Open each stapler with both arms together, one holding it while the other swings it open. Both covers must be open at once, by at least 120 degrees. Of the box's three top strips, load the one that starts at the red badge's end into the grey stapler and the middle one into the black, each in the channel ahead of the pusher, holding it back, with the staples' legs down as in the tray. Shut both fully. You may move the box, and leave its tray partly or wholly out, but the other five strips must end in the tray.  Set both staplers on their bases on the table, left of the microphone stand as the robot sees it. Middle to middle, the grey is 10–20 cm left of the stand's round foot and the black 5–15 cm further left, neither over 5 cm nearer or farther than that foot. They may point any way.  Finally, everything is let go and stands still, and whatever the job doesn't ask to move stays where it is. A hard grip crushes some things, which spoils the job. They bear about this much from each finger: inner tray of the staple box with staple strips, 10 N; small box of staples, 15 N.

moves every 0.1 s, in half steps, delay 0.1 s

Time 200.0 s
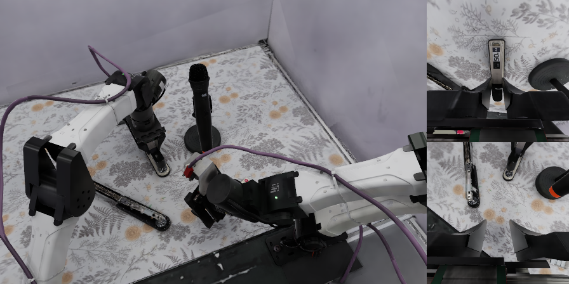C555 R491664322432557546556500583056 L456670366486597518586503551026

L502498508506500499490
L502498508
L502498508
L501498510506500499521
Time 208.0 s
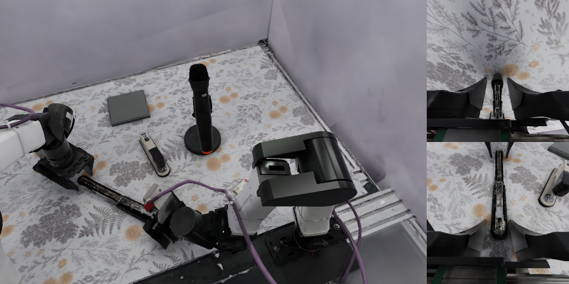C555 R461677315417536542545500589056 L407676344477597509545502589052

R498498499502498501460 L499496502500500500471
R500500500500500500460 L499496502500500500479
R500500500500500500461 L499498502500500500495
R500500500500500500460 L499496502500500500495
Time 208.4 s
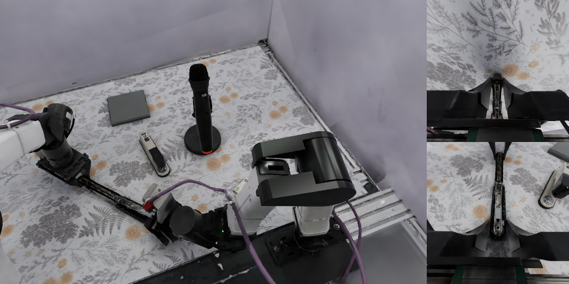C555 R461676316416536542544500590041 L407676344477597509545502589028

R501500498500500500460 L499496502500500500495
L499498502500500500505
hold
hold
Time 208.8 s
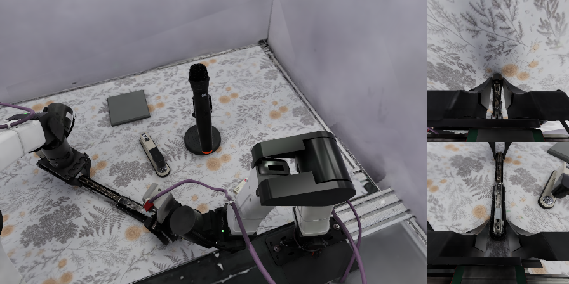C555 R461676316416535542545500590041 L407676344477597509545502589028

hold
L501482484494500501500
L505468470487500501500
L511446462486500500500
L515432455484500502500
L523418451487500501500
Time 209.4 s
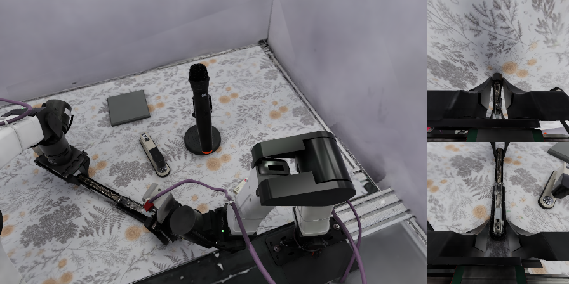C555 R460676316416535542544500590041 L407673343478597507545504589028

L531404449489500502500
R502502504 L530418450492500502500
R502502504 L542418447492502502500
L550422442492502502500
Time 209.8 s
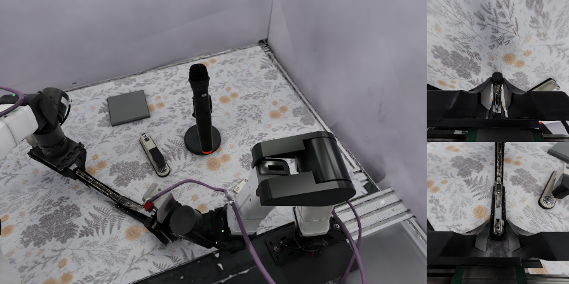C555 R460676316416535542544500590041 L410661342477597507544504590028

L564420439492500502500
L576418435493500500500
L588428431493500496500
L595442429492500490500
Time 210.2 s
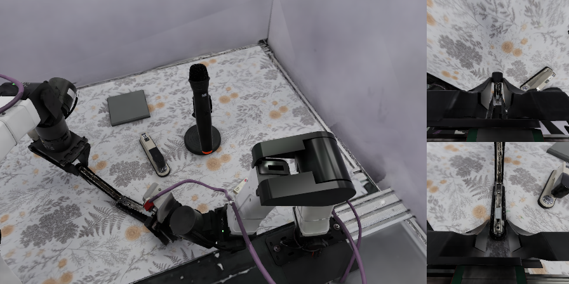C555 R461676316417535542545500589041 L418651339474596508545505589028

L578462436492498490500
L586472439490498479500
L596480441487498470500
L591484445487500470500
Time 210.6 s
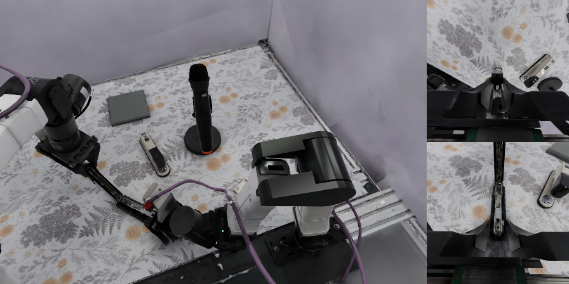C555 R461676316417535543545500589041 L426646335475596508544504590028

L608490445485500461500
L619496447485500457500
L601500456488500461500
L606510460489500459500
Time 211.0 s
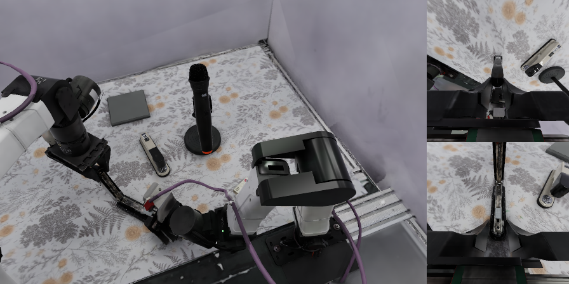C555 R461676316417535543546500589041 L437644330486599504545503589028

R498500496 L610518464491500458500
L616532462491500456500
L620542464491500456500
R498500496500498500516 L612554471493498457500
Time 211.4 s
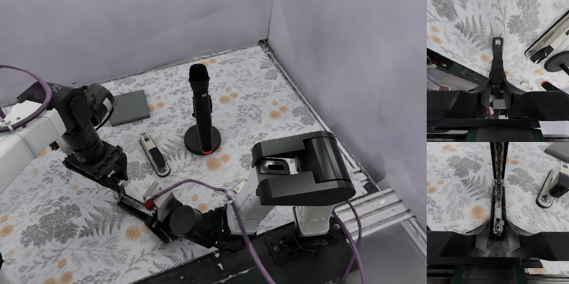C555 R461676317417535544546499589041 L447647324499600498546502589028

R499500497500498500516 L603560479494496458500
R499500497500498500516 L591566486496496459500
L581568486495496461500
R531506497498506489500 L561562487495496468500
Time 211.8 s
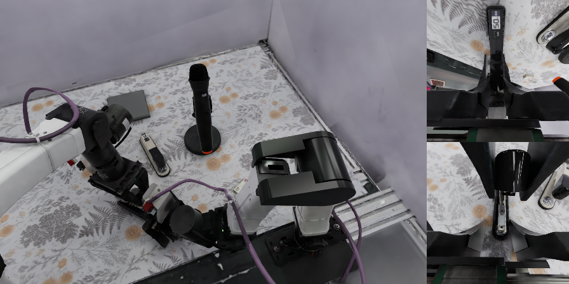C555 R461677316416536541543498590056 L460657319517598491547500588028

R562512490497508479500 L548556489493496474500
R565512488497508476500 L538542494496496481500
R578506484495508478500 L532546492495496482500
R584506481494508477500 L527552492494496484500
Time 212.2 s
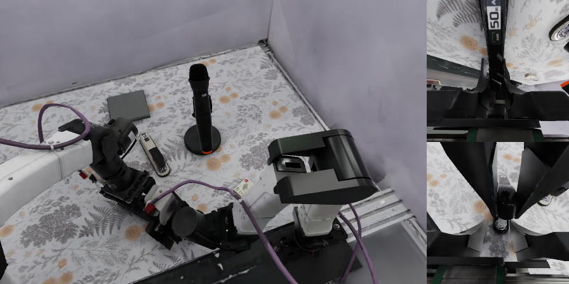C555 R464674313417540540542497591056 L464663318525596489546498589028

R598506483495510475500 L520562477486498486500
R603500486495512475500 L511570469481498490500
R602500491494516472500 L507558471483498493500
R606504496495518468500 L503540473486498496500
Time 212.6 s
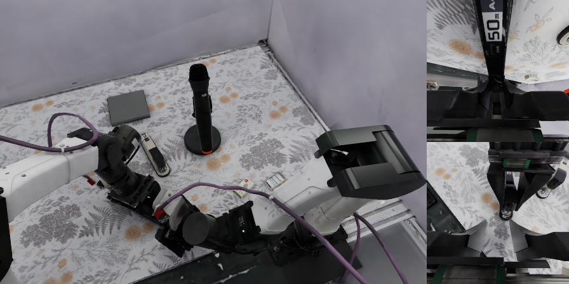C555 R472669307418544536540498592056 L466669317529595486546499589028

R595494498491522470500 L503520478491498496500
R577474496487524477500 L504510479493498496500
R551476503491524485500 L504510479493498496519
R540490512496522488500 L504508479491498496519
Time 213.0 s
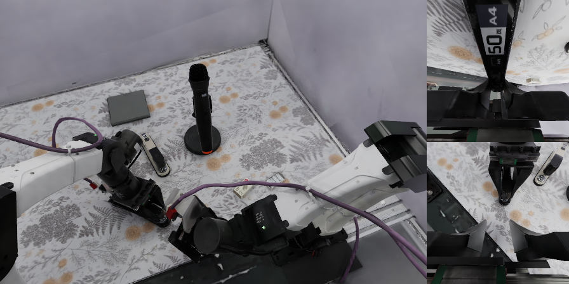C555 R481662302422553534542503591056 L466672316529594485546500589031

R536514521502518487500 L503506481492498497515
R531518523503516488500 L502502489
R520508520504514493500 L501502491
R516504520505514496500
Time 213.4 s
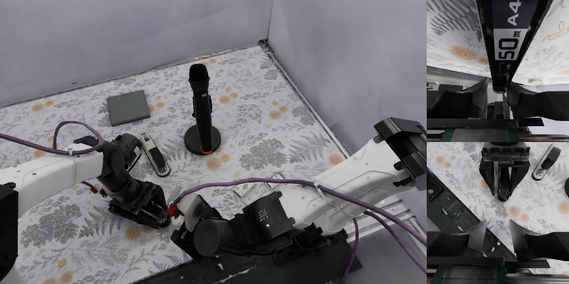C555 R485664303426557536545501589056 L466673314531593482546502589046

R511500517504512498500
R507498512503508499500 L487496506506500513500
R501496506 L473494511514500526500
R497496501 L462490518520500539500
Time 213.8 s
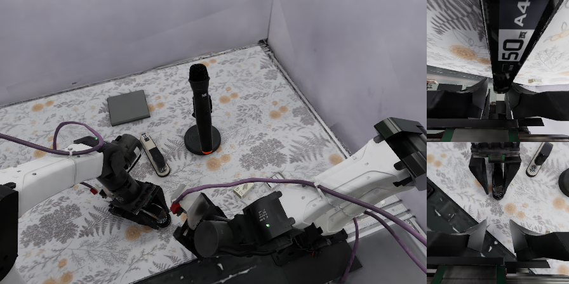C555 R486665305429557541549499587056 L466673314530594482545503589046

R497494498 L456484524525502545500
R497496498 L454478527529502550500
L449476531531502551500
L457478525523500541500
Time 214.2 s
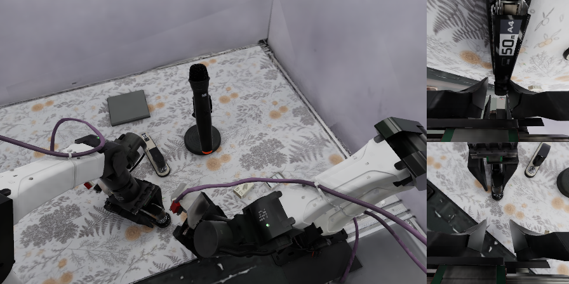C555 R486664305429557542550499587056 L462673316511599491545503589046

L457478525522500539500
L460478524522500536500
L463478523522500536500
L470476521519500529500
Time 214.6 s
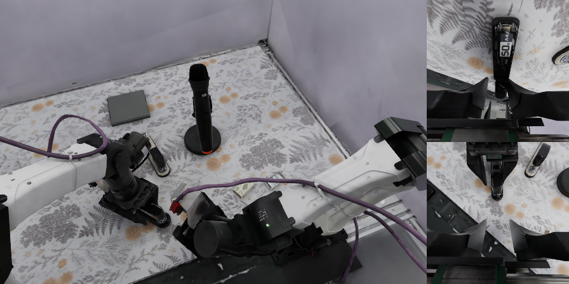C555 R486664305429557542550499587056 L458673317497600498545504589046

L470476521517500528500
L468474522519500529500
L468474522521502530500
L468472522521502530500
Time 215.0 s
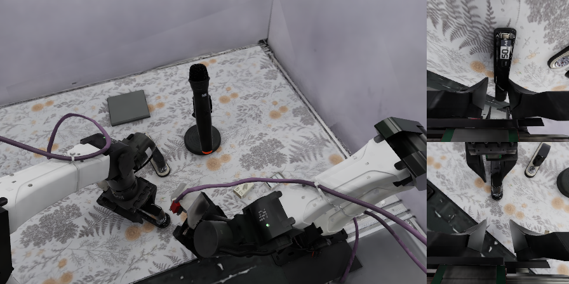C555 R486664305429557542550499587056 L455673318487599502544504590046

L474474521518502524500
L478474519516500520500
L482474517513500513500
L485474516511502512500
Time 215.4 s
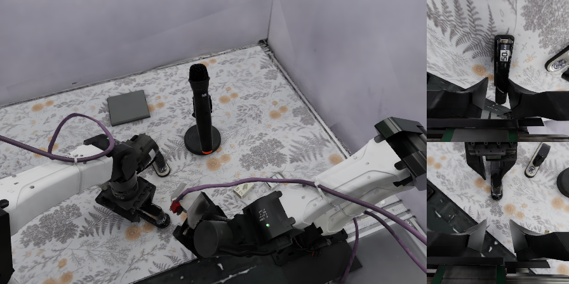C555 R486664305429557542550499587056 L453673319480598505544504590046

L487474516511502509500
L488474514511502509500
L490478512509502508500
L493486507506502506500
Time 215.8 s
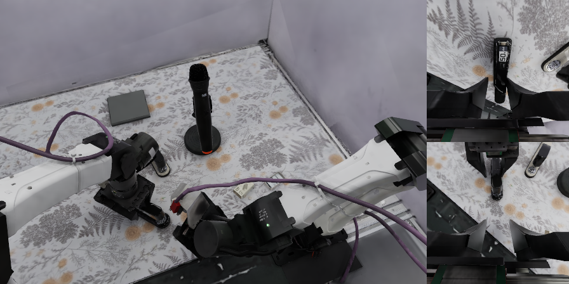C555 R486664305429557541550499587056 L452670321478597509544502590046

L495494504
hold
hold
hold
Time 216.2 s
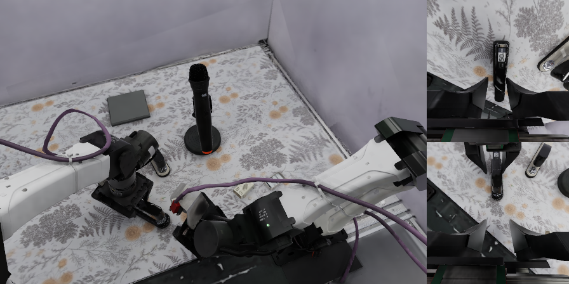C555 R486664305429557541550499587056 L451669321476597510544502590046

L503504499
L503502499
L503502499
hold
L503504499
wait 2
L504504505500502500500
L505504511500506500500
L506504516500508500500
L506506513498508499500
L502510508497506501500
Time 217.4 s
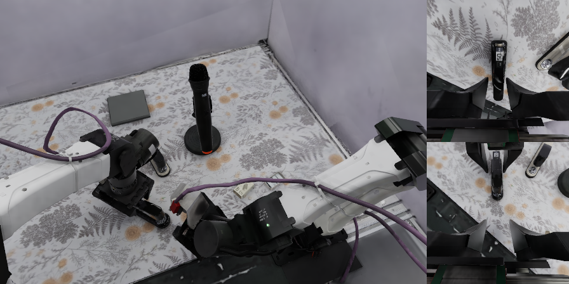C555 R486664305429557541549499587056 L452668322476597511546501589046

L499512504
L499510504
L499510504
L499510504
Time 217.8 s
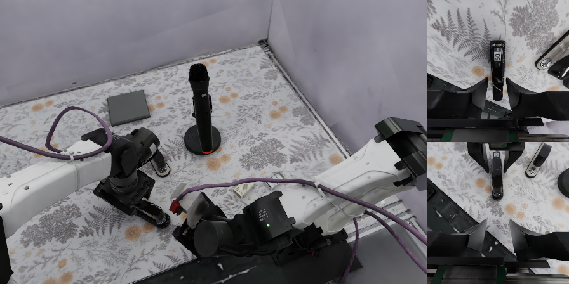C555 R486664305429557541549499587056 L452669322476597511547502588046

L499508504498500499460
L501504506500500500460
L502500504501500498467
L503500502501500498476
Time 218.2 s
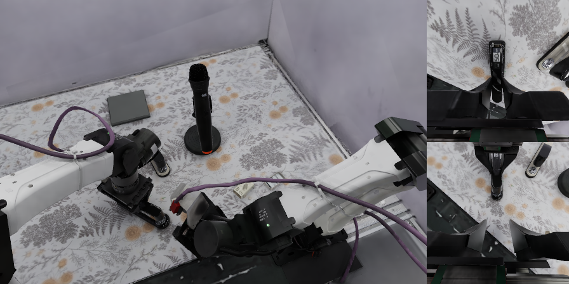C555 R486664305429557541549499587056 L453670323476597510548503588026

L502500501501500498475
L502500501501500498475
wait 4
R521492519498508499500 L494480494497500501490
R545482537495514497500 L488460490492498504490
R557476547494518494500 L482446483489498505490
R571480559495524489500 L481440507493504503490
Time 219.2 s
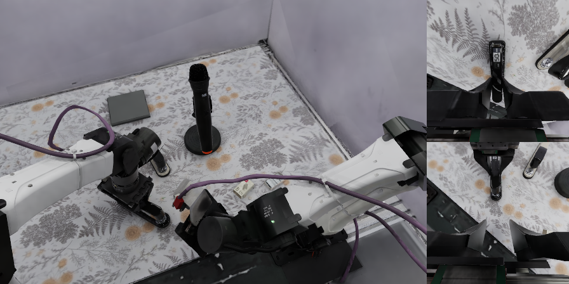C555 R489660308428555543552502585056 L453667324476597511548502588026

R579490559494526484500 L477448521497508501490
R577494553493524481500 L476456530500512500490
R577484553491524485500 L469468540499520502490
R577480553491524485500 L463480545496530502490
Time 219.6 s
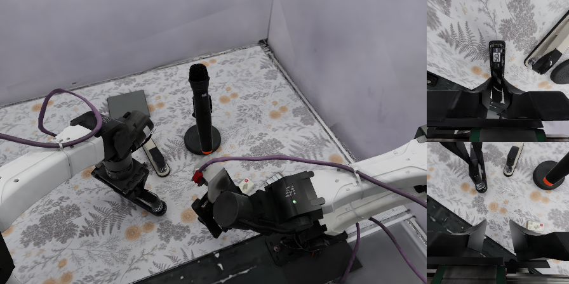C555 R499656317436558550563502578056 L451660330478597514551499586026

R573482548491522485500 L460486546493534503490
R576482548489522483500 L458490553495538504490
R576482548490518482500 L459488562496540502490
R574484544490516482500 L465488561499540502490
